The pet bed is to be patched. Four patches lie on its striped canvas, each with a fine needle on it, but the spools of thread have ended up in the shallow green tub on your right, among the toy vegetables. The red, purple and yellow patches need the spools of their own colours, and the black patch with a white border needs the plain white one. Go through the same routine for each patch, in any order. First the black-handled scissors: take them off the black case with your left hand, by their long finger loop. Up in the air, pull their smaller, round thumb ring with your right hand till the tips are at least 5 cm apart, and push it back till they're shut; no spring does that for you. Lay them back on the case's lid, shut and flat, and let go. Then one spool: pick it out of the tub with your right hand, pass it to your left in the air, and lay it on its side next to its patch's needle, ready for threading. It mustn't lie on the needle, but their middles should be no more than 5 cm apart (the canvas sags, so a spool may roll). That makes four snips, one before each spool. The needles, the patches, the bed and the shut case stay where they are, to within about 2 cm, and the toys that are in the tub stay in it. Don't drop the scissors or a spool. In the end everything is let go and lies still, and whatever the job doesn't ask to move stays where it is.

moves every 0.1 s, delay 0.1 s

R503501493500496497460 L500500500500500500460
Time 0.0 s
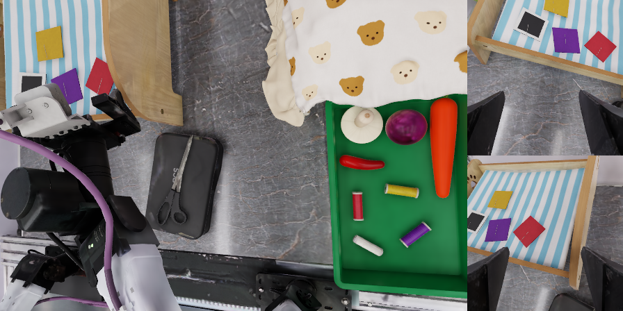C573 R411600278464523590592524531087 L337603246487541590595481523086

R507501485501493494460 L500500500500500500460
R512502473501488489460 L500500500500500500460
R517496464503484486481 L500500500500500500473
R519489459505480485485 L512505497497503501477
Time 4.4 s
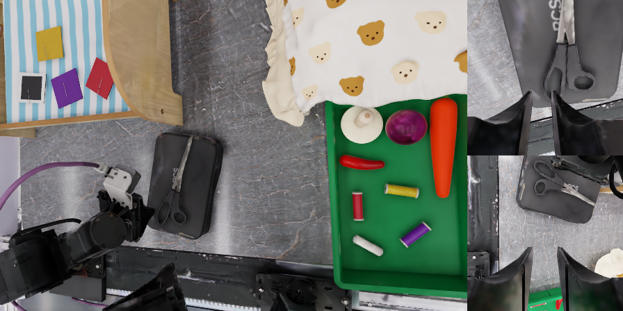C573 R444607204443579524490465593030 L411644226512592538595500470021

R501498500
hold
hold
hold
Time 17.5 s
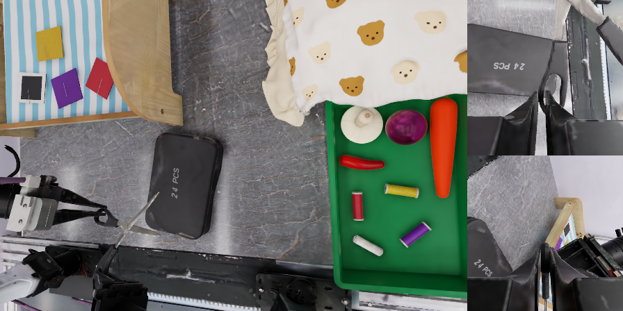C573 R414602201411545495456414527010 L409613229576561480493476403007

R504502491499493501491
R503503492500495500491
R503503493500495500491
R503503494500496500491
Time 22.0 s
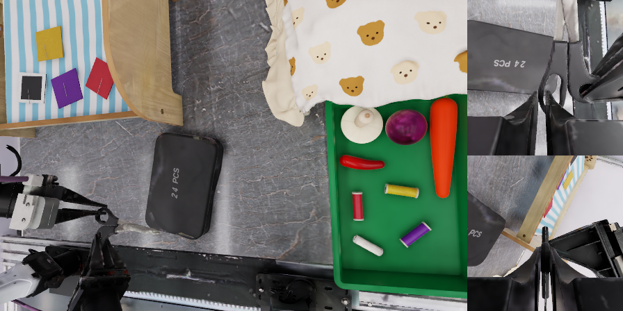C573 R405613215436551558453415523010 L409613229575563480494476403007

R501497503500504501491 L500498498
R501497502500503501491
R501498502
R501498501
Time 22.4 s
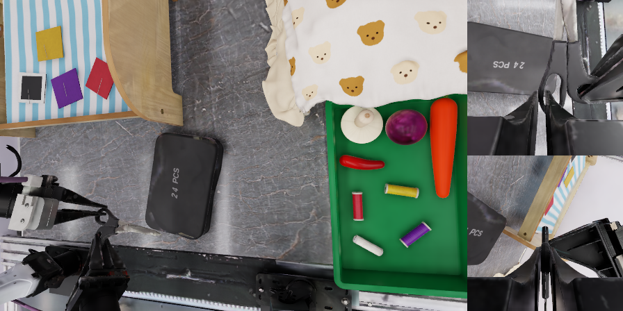C573 R405613215437551559454414525010 L409613229576562479493476403007

R501498501
R501498502
R501499501
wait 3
R501499501501500500528
R501500501500500500528
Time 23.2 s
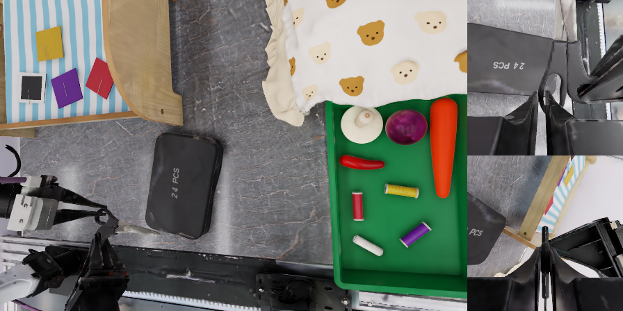C573 R405612215437550559455414525010 L409613229576562479493476403007

R501499501501500500525
R497495501 L498505499
R495493500502499503500 L497506499
R495493501502499503500 L497506500
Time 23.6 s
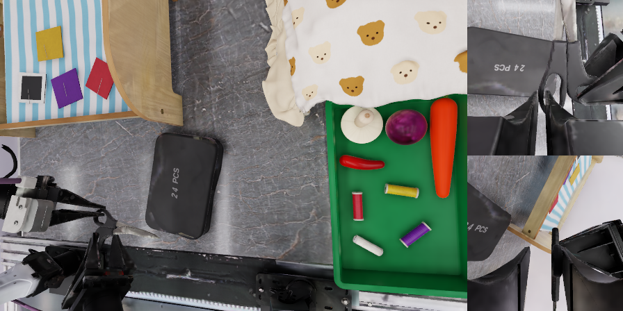C573 R406614215439553559453416526036 L410611229577561479492477403007

R495493501502499503500 L498506500
R496493501502499503500 L498506500
R497495500 L498506500
R505492491 L498505501
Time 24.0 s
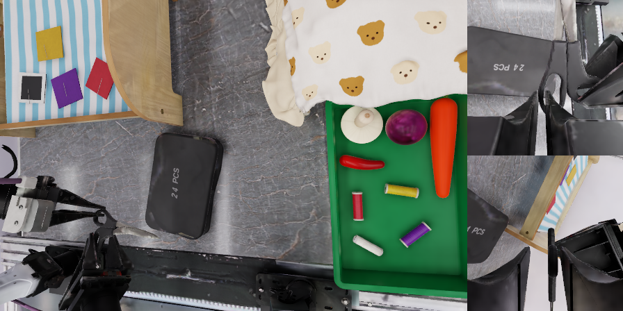C573 R405613215438551559454415526036 L410611229577561479492476403007

R513488483500501500500 L498505500
R526486478497505500500 L499504500
R538486478494509499500 L499504501
R548490490490516500500 L500506501500494502493
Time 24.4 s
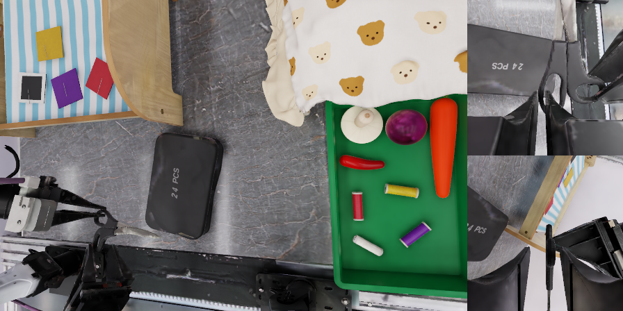C573 R407612209437551559454415524036 L409612228576561479492476403007

R553494500488521500500 L501508501500490504493
R557502509486525499500 L502513500500484506493
R559508512485527498500 L505512501500480507493
R545506510488521498500 L506508504501483505493
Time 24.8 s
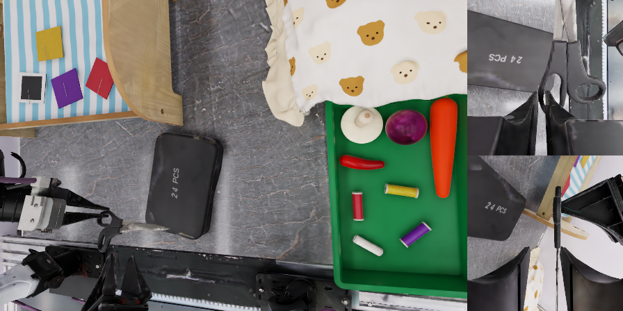C573 R419611207446557562458418539036 L408617227574565483501474403007

R546506510487522499500 L507509507500479506493
R548505510487523500500 L508511509501476507493
R539501508489519501500 L507509507501480505493
R541502507488519502500 L507510507501478506493
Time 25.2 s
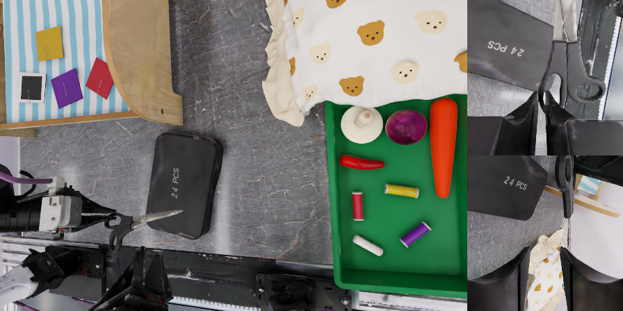C573 R431614210460564565466423555036 L408622225569572494518474405007

R543504506486520503500 L507510510501475506493
R548507507484523504500 L507514509501471508493
R552509507482525505500 L508516507501469509493
R552511505482525505500 L507516509502467509493
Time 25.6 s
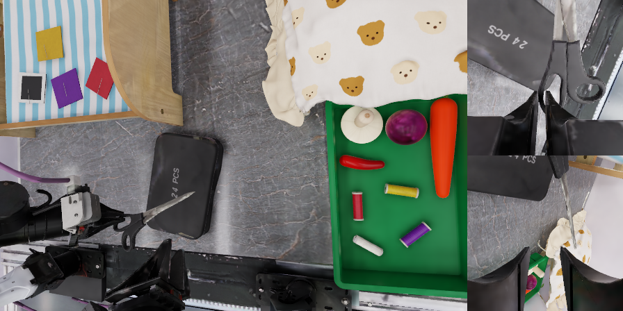C573 R442616213470569565482428567036 L409627224562579505538476411007

R552514503481525505500 L507515511503466508493
R551516501481524505500 L506516512503466508493
R551519500481523505500 L506518512502466509493
R550520499482523505500 L507521511502466509493
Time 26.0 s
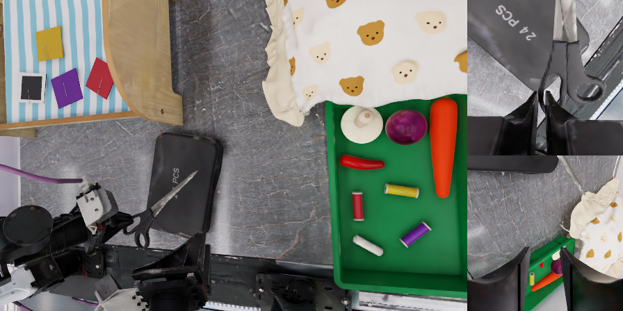C573 R454617217478575563504436577036 L409632222551584518558481421007

R548520498482522507500 L506522510502466510493
R544519496483521508500 L506520510503466510493
R542519496484520510500 L505519510503465510493
R538518495485518510500 L505517510503467509493
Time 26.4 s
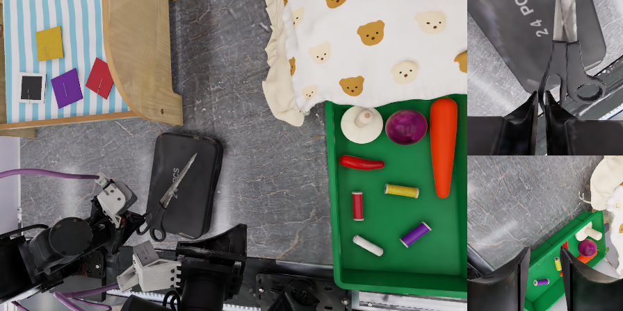C573 R470621220488581558535449579036 L410641221531591528580490441007

R536518496485517511500 L506515511504470507493
R533517496485515512500 L506515511505476504493
R530517497486514514500 L505517511506481503493
R527516498488513515500 L505517511506487501493
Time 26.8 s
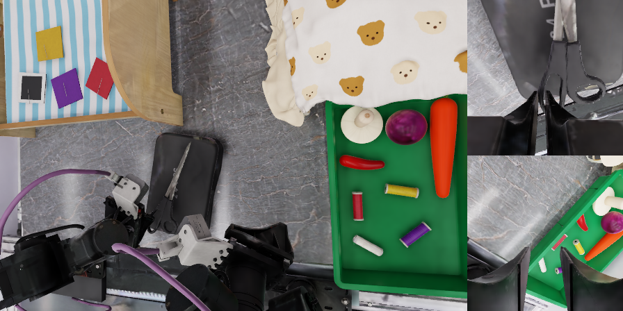C573 R485625221494585553562462569036 L410648220515593532592498461007

R523514500491512517500 L505518511506491500493
R520513502494512518500 L504517510506493500493
R519513504495512519500 L503516510506495500493
R519512506497512520500 L504510510506496500493
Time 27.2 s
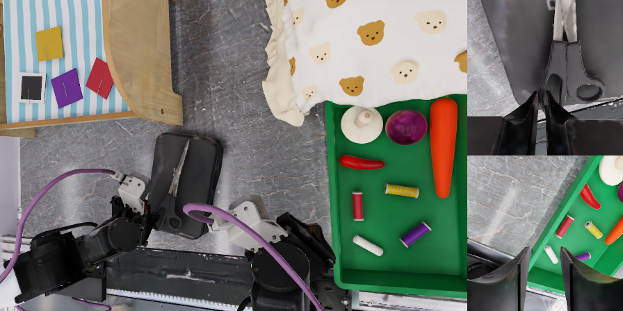C573 R497628222496587548581475553036 L410653221513593534594499467007

R519511508498513521500 L504505509506497500493
R519510509500514521500 L504503509505497500493
R518510510501514521500 L503502509505497501493
R519511509502515520500 L502503508505497501493
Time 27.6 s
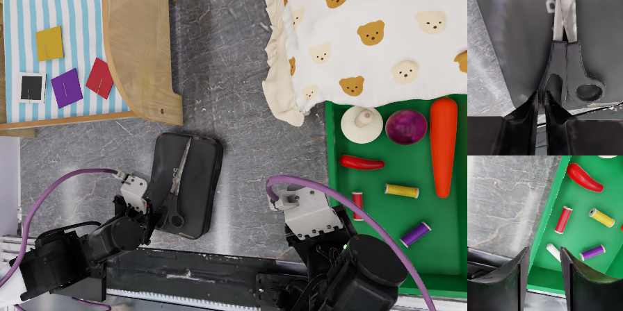C573 R508632223493588547593490534036 L411654221513593534595498468007

R519512508503516518500 L502503508505497501493
R510507506503511514500 L502502507504497501493
R505509504503509512500 L501500505503498500493
R502510502503508511500 L501499504
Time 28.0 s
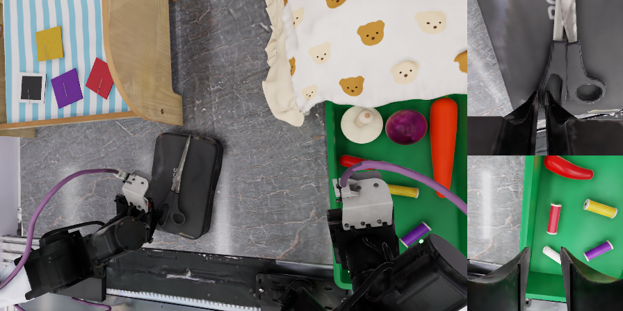C573 R517637225491587548599501517036 L411655222512592537595500469007

R503514500502510512500 L500499502
R500510499501508511500
R497508501502506509500
R494507502502504508500
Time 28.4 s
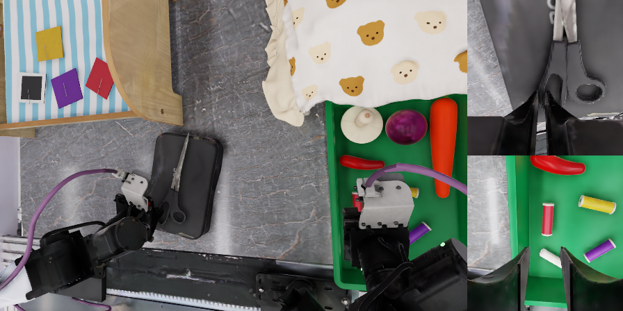C573 R521641224491587549600505509036 L411655223512591539595501470007

R494508500502504508500
R494508500502505509500
R494506500502504508500
R492507501502503508500
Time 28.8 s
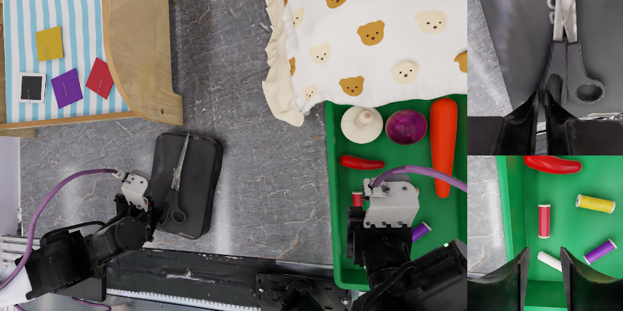C573 R522643224493586550600505506036 L411655223512591539595501470007

R490507501502502508500
R489507501501501508500
R489504501501501508500
R490501501501501508500
